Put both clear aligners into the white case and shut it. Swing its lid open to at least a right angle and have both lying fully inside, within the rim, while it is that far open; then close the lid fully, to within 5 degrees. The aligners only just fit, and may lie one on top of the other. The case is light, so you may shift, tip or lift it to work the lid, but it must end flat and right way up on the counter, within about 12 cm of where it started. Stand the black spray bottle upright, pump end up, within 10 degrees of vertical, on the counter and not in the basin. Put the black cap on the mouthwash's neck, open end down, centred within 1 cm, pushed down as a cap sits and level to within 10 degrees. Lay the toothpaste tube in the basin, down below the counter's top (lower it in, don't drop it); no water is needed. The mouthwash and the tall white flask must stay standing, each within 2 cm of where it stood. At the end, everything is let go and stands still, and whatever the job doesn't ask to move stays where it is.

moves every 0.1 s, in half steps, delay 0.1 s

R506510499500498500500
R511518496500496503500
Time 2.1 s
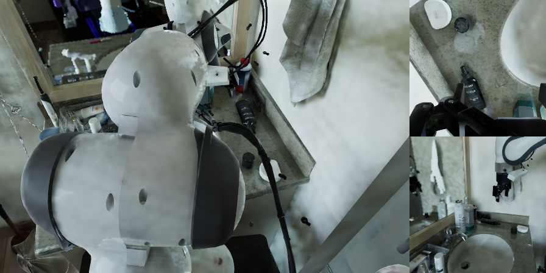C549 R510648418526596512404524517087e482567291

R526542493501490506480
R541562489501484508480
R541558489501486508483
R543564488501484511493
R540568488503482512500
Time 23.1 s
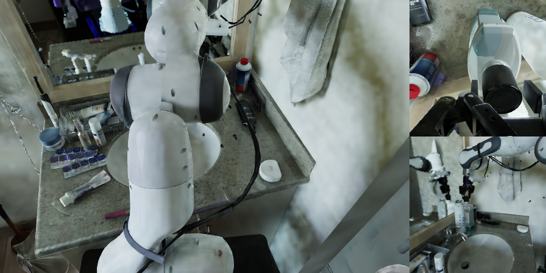C549 R500651488500598520400499503060e484589355

R504456472
R503452444497504498500
R502452417497504498500
R501460404497504498500
R516488398498514493512
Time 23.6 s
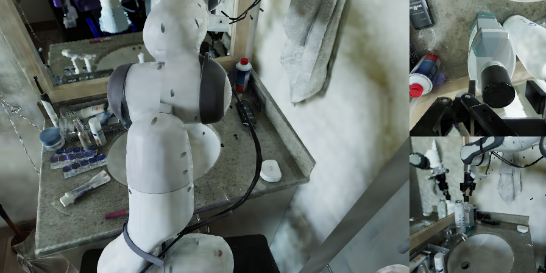C549 R500645482499598520400498503062e484585350

R531514402499524492512
R545536408502532491522
R552548408503536490514
R557548408505538491513
R557546408505538491505
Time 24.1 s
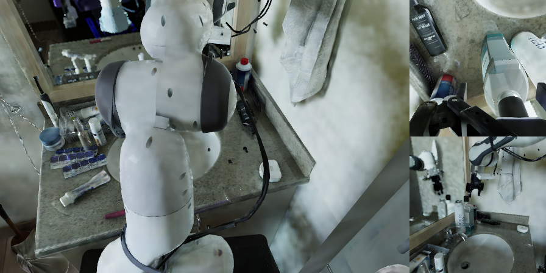C549 R506650469504598520402500520088e485577338

R557542408505538491500
R541526428505528491500
R540526430506528492500
R541528428506530492500
R550534420506534492500
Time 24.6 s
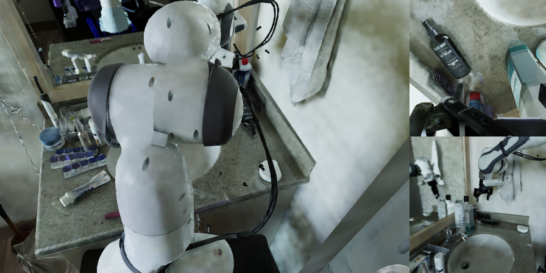C549 R515658457511597520408502538087e486572328

R541524435506528492500
R542524434506528492500
R545526433506530492500
R551532426506534492500
R541524441505526494500
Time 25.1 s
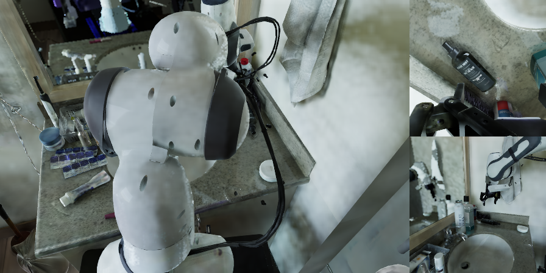C549 R523666446518596519417504555087e487570322

R544524438506528492500
R548526436506530492500
R555532426508534493500
R544522441507526495500
R545522439508526493500
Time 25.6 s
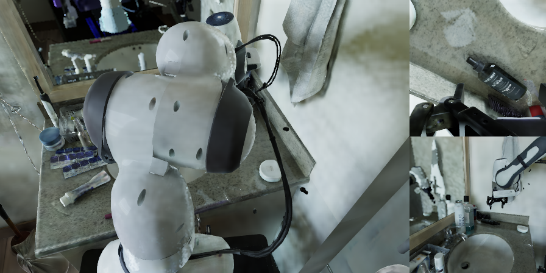C549 R531673436523596517428505569087e488569317

R547524437508530493500
R553530430507534491500
R542522444506526492500
R543522442508526493500
R545524439508528493500
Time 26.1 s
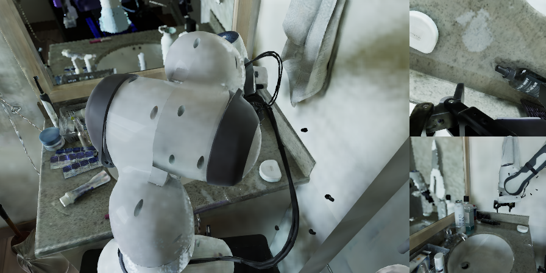C549 R538680426529594515441505581087e490568313

R552530431508534493500
R542520444507526495500
R542522444507526495500
R546524442508528493500
R552530434509532492500
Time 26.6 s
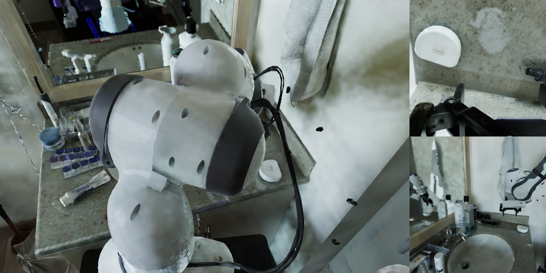C549 R545686417533594512455505589087e491568312

R542522447508526493500
R543524445508526493500
R542522447508526493500
R544524448508526493500
R541522451507524495500
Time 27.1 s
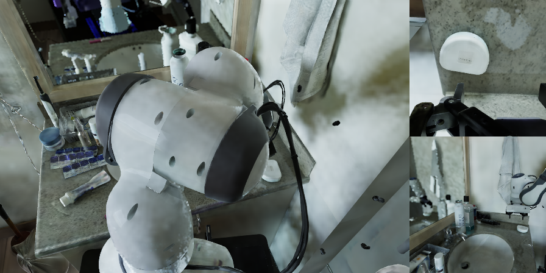C549 R554693405538592507473503596087e492568311

R532514466505518497500
R528512474504514495500
R526510480504512495500
R525512481504512495500
R524512483504510495500
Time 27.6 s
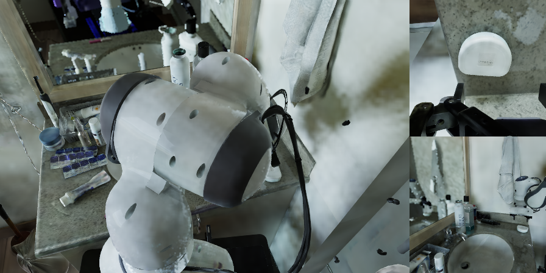C549 R557696400539592505483502599087e493568310

R525512484504508495500
R524510486504508495500
R524510486504508495500
R523510487502508494500
R519508492501506496500
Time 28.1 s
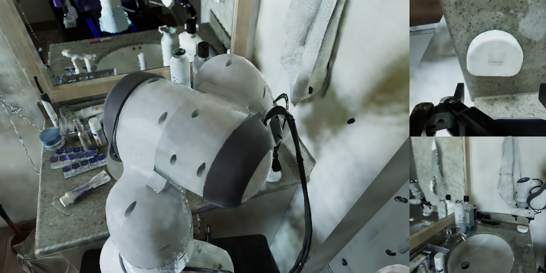C549 R559698397540591504488501599087e493568311

R517504495
R514502498
R514500498
R514500498
R514500498
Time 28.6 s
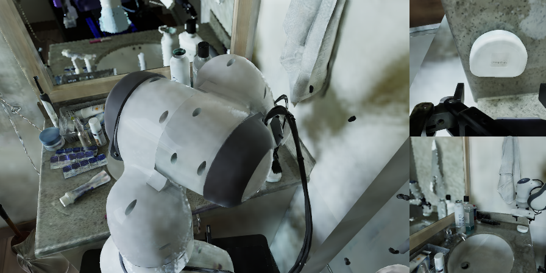C549 R560698396540591503489501599087e494568311

R513500500
R508500503
R503500505
R501500506
R501498506
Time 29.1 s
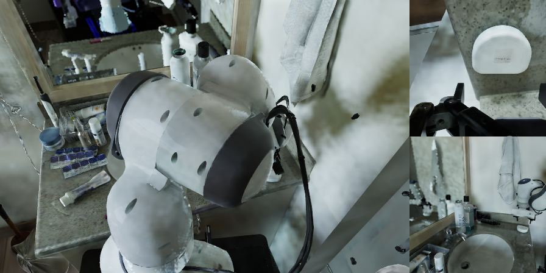C549 R561698396542591503490501599087e494568311

R501498506
R502498504
hold
hold
hold
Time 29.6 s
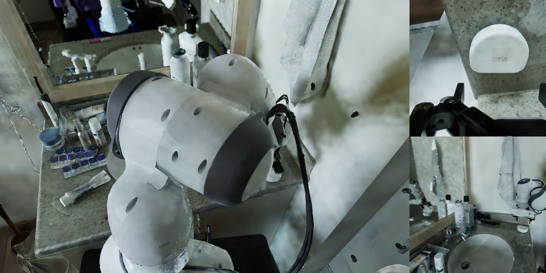C549 R562698396542591504490501599087e494568312

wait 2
R498508499502500491500
R500516500502500481500
R497530500505500468500
R494538501506500464500
R490536500504500472500
R490532500502500478500
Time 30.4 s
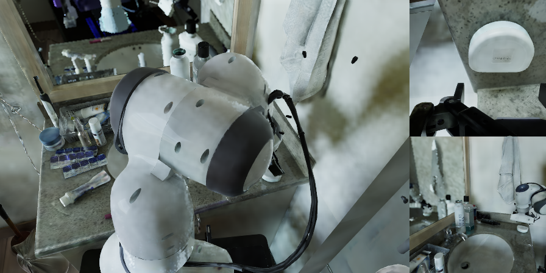C549 R563702397558582506489500599087e494569316

R493524499501500483500
R497518500501500483500
R497516500501502486500
R497512500501502488500
R498514503501500493500
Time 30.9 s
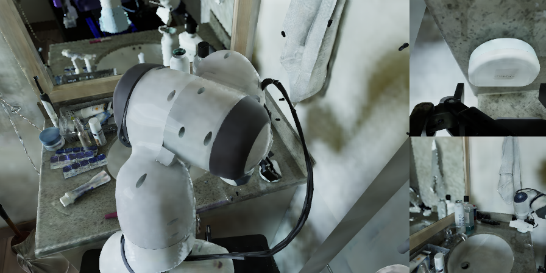C549 R562706396564576507489500599087e494570321

R498514503
R499512502
R499508502
R498504503
R498500503
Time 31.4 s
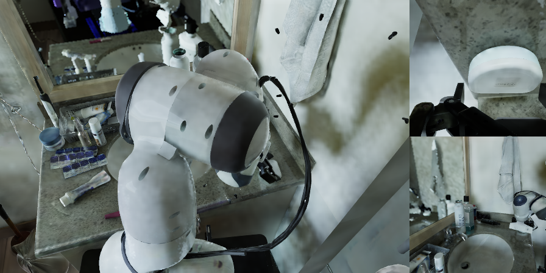C549 R562708396566575507489500599087e494571323

R496500502
hold
hold
hold
R504500495
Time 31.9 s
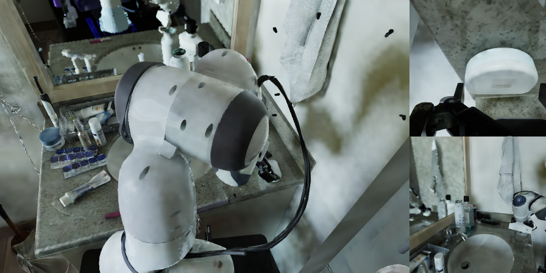C549 R562708397566574507489500599087e494571324

R502500497
hold
hold
hold
hold
R498500499500500500482
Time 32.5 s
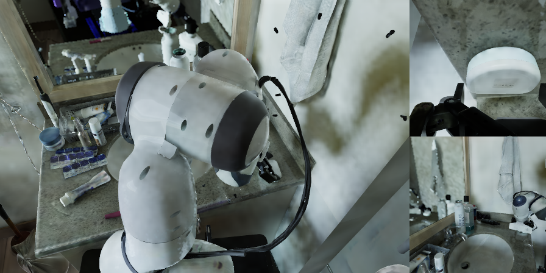C549 R562708397566574507489500599087e494571323

R498500499500500500482
R498500499500500500485
R498500499500500500491
R494500498499502507491
R490498500497504513491
R480496500496506528490
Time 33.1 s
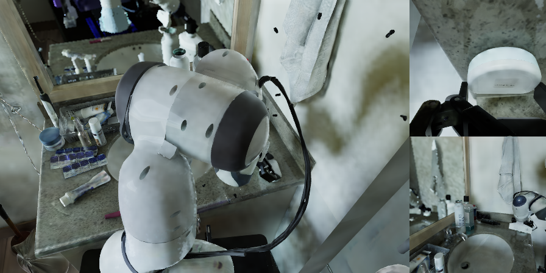C549 R562708397566575507489500599079e495571323

R472496501496506540490
R467494500497506549490
R464492500499506550490
R463492499499504550490
R460492499502504550490
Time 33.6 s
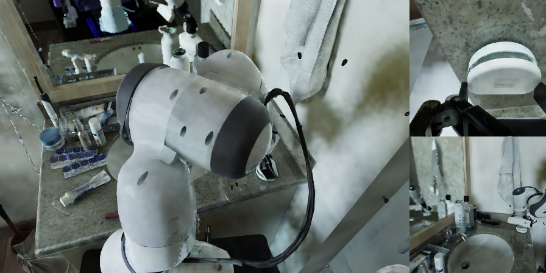C549 R559708397548588500496502600079e495571321

R460492499502504550490
R462492500503504548490
R463492499503506548490
R464490497501506547490
R463490499500506548490
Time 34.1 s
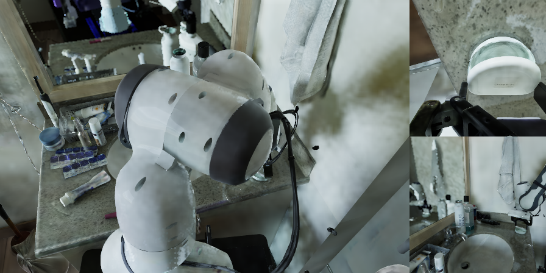C549 R553707397516599499501500600079e495570319

R464490500502506550490
R468490502502506550490
R472492506504506547490
R483494512504504534490
R483496515504504534490
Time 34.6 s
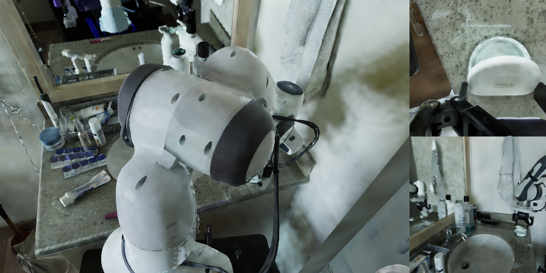C549 R547706395488599500506501600079e496570319

R480496515504506537490
R485496516505504532490
R490496515505504529490
R492496517505504527490
R494496518505504519490
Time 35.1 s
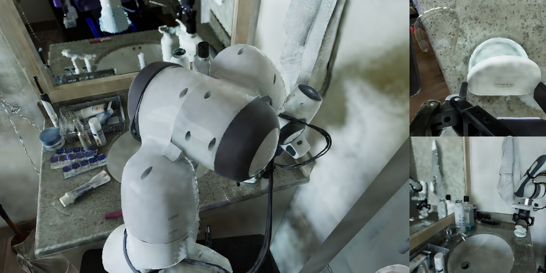C549 R544706395471596501509502600079e498571322

R496496518504502514490
R498496516505502509490
R498496516504500508490
R499496514505500507490
R499496514505500507490
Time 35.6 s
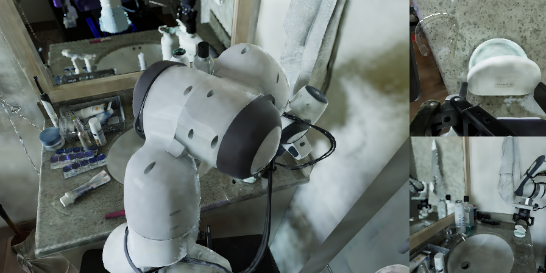C549 R543706396468595501509502600079e499572323

R501498511
R502498507
R502498504
hold
hold
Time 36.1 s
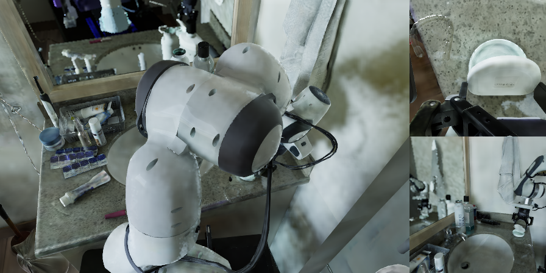C549 R544705397466594503509500600079e500573324

hold
hold
R498500499500500500514
R498498499500502500509
R498500499500500500509
hold
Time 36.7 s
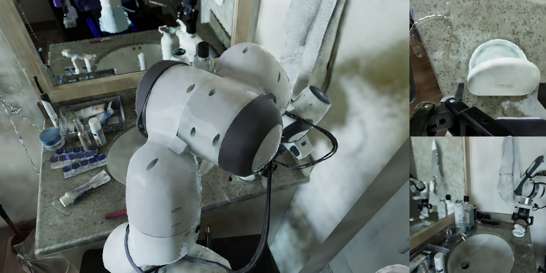C549 R544705397466594503509500600086e500573324

R496488499499500494500
R493478499499500489500
R486454499498502480492
R481430498497502472492
R461416497496502466465
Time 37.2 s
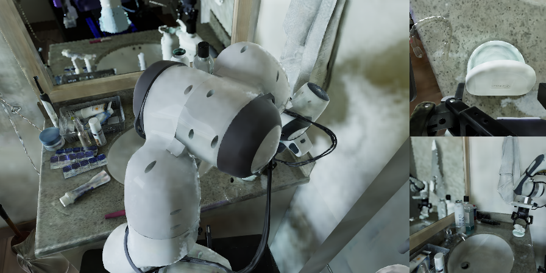C549 R543702398470595502509501600079e498571321

R444412497498502463471
R427432496500502462460
R418454494501502463460
R429494490500502464462
R445526490502502466472
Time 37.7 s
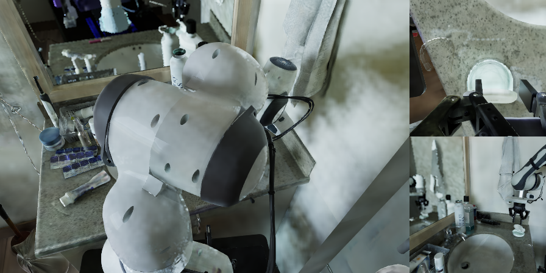C549 R531690400489599498509503600039e491568309

R476542489503502474481
R499546489502500484490
R529528489503500490500
R553514494503500492500
R571500494503500492500
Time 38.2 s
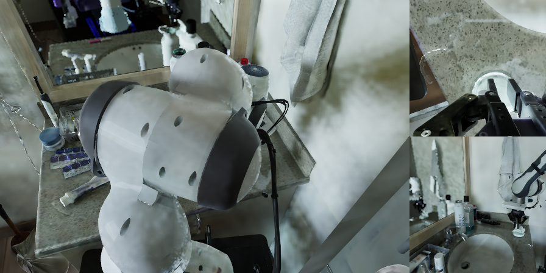C549 R529697398497600499511502599020e489567307

R578492495503498492500
R586490497501496493500
R591494498501496493500
R570500499499496494500
R552502498497496495500
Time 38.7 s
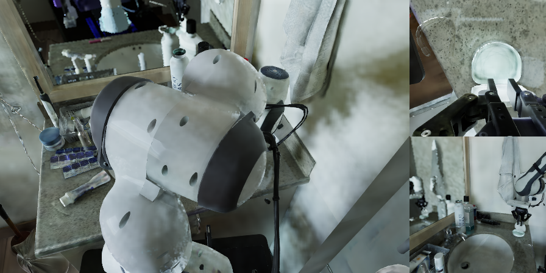C549 R543695397498600501512500599020e491567309

R537504501497496495500
R523498503498496496500
R517494501498494496500
R507474501498496496500
R497456500498496496500
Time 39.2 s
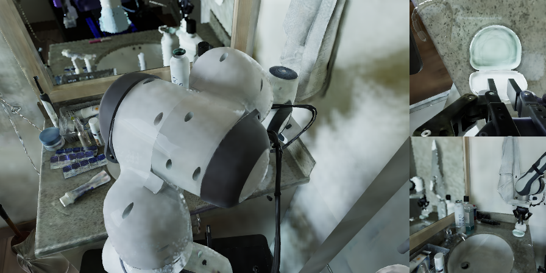C549 R546695397498600500512500599020e492568310

R488438499498496496506
R478426498498496496506
R481440498499496494500
R485460496499498494500
R492478494499500494500
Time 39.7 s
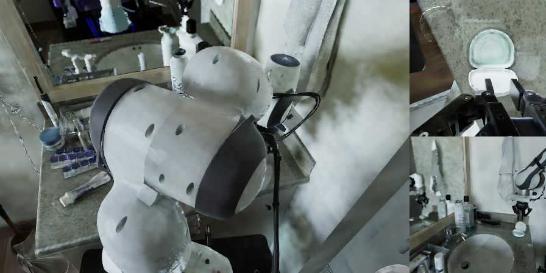C549 R544686398497600500510500600026e491567306

R495490493498500493500
R497494495498500493500
R497494495498500493500
R494494495
R494494495
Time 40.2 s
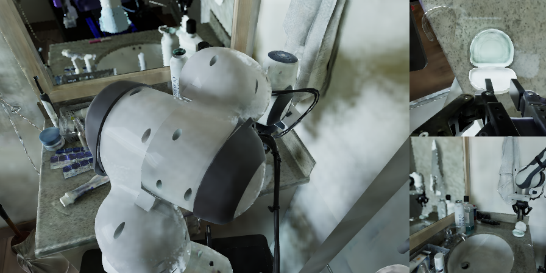C549 R544685398500600499510501600026e490567305

R497496495
R498498496
hold
hold
hold
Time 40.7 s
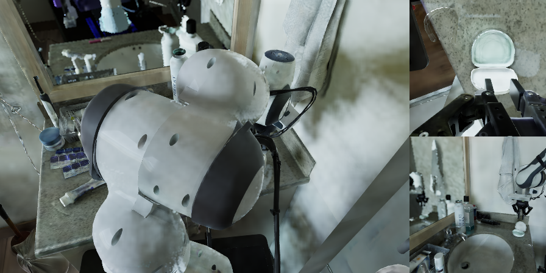C549 R544684397500600500510500600026e490567304

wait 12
R499504514500494500500
R496506528501490498500
R490510558502478497500
R484514584502468497500
R484516592502466497500
R483520599502464497500
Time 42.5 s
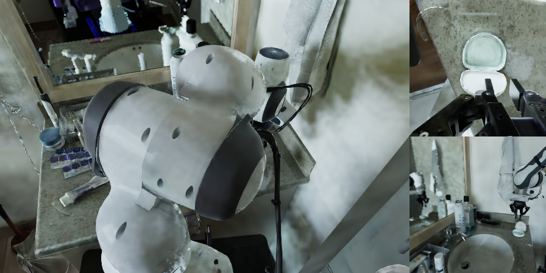C549 R541685404502600501499499600026e490567308

R484522604502462497500
R483522606502462497500
R482522610504460498500
R482522613504460498500
R483520612504462498500
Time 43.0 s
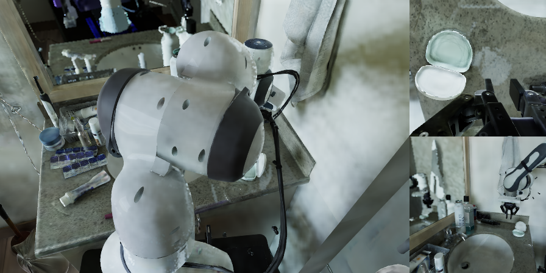C549 R538688420506600503475499597026e492570320

R485520613504462498500
R485522616504460498500
R487522614506460499500
R490522617506460499500
R491524618506462499500
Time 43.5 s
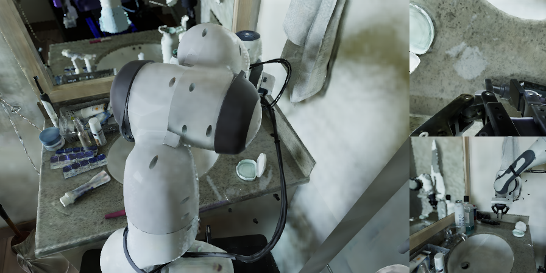C549 R536690438509599506453499588026e493575332

R491522618503462500500
R492524621503462500500
R493524622504460501500
R496524622504460501500
R498520590503472502500
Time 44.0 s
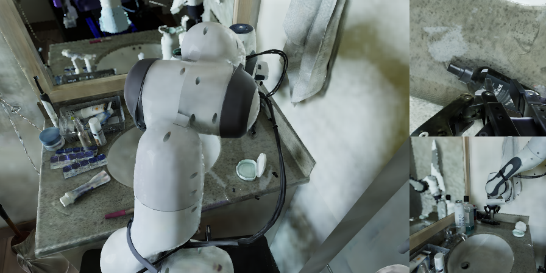C549 R535692454511599510436499576026e494581343

R501520590503472502500
R503518594502470501500
R504518605502466501500
R500516584500472503500
R502520588500472503500
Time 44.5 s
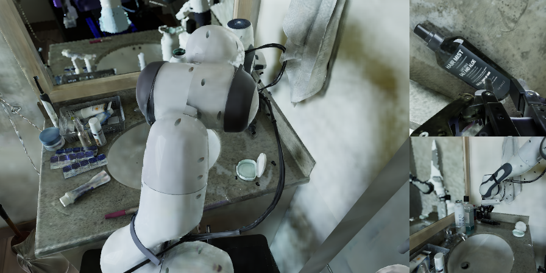C549 R536694469512598514423500564026e497589352

R502520588500470503500
R502518588502470501500
R501518582502474501500
R501516564500480503500
R501514554500482503500
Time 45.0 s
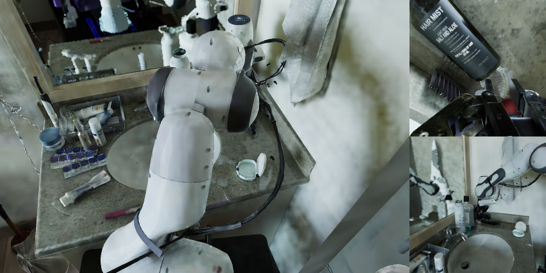C549 R537697483511598517413501550026e499598361

R503512548500484503500
R501510544500484503500
R500510538500486503500
R498510534500488503500
R497510533499488504500
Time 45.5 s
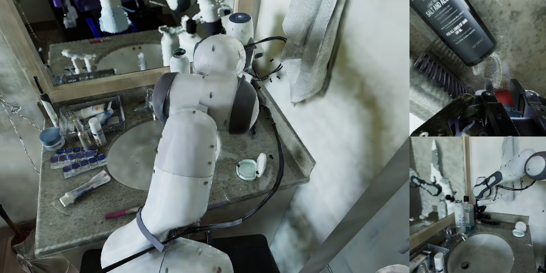C549 R537697489511598518410502544026e500604365

R498508532499488504500
R498508532500488503500
R497508526500490503500
R498508519499492504500
R497508513499494504500
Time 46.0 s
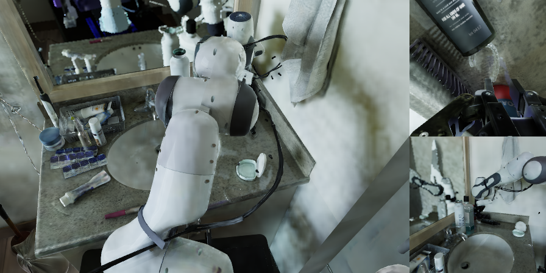C549 R538698492510598519409502540026e501607366

R497506510
R495506509
R494506508
R495506506
R498504506
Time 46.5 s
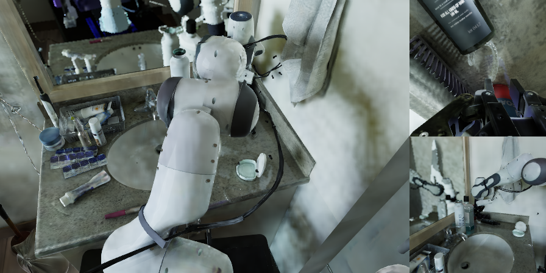C549 R537698493509598519408501539026e502609367

R498502503
R498500503
R496498502
R496498499
hold
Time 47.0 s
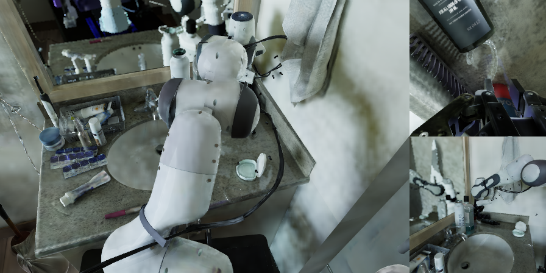C549 R537699494508598519408500538026e502610368

hold
hold
R498520496498502499500
R499538494498504499500
R499550494498506499500
R499550494501508498500
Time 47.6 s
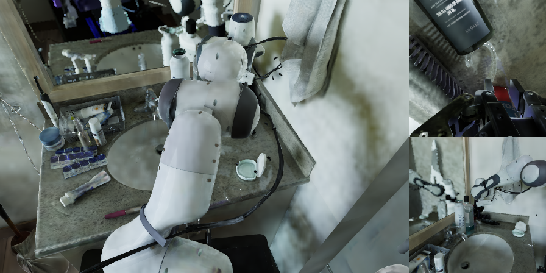C549 R537702493507598517408500538026e502611368

R501542498502508497500
R501532498504508498500
R503524500502506497500
R503522500502506497500
R503520502504506495500
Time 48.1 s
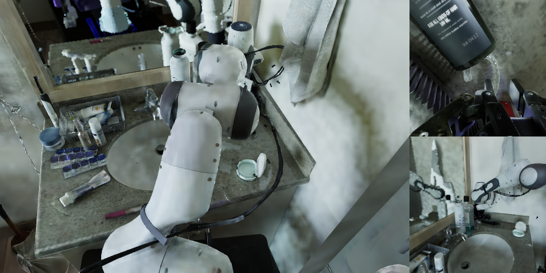C549 R537708492507598517408500539026e503613369

R503522502505506497500
R503522502505506497500
R503516500504504495500
R503510500502504497500
R504506501502504497500
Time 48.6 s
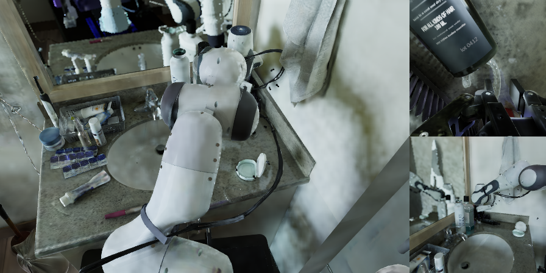C549 R536711493507598517408500539026e503614370

R504502501502504497500
R504502501502504497500
R504502501502504497500
R504502501502504497500
R504502498
R502502497
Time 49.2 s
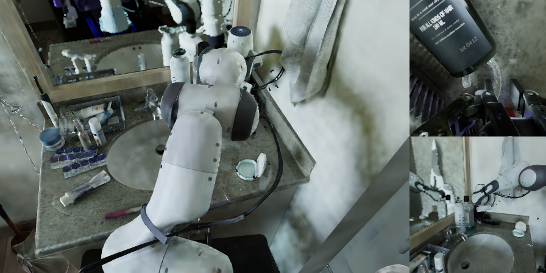C549 R537712493508598518409500541026e503614370

hold
hold
R500496497
R500496497
R501496498
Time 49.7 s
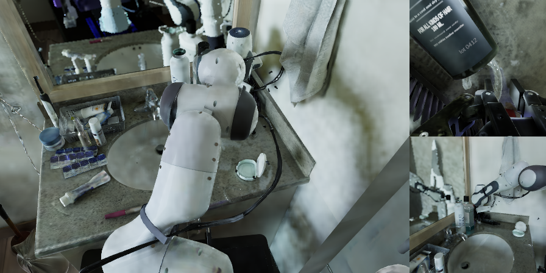C549 R537712493509598519409500541026e502614370

R501496498
R500496497
R500496497
R500496497
R500498497
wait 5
R501500498500500500474
R501498498500500500474
